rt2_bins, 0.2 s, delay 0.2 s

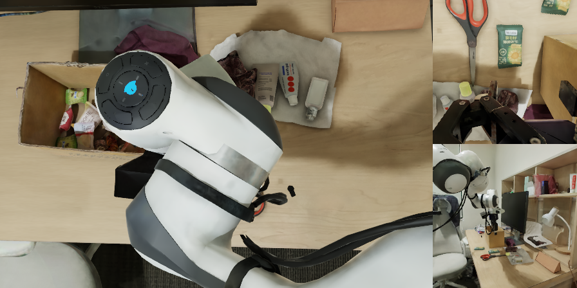R 627 257 168, 8 5 -100, 26 96 7, 73. Camera 469 132 868, 19 12 -97, -14 -98 -15

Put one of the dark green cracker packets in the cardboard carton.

0 127 127 113 126 132 129 43
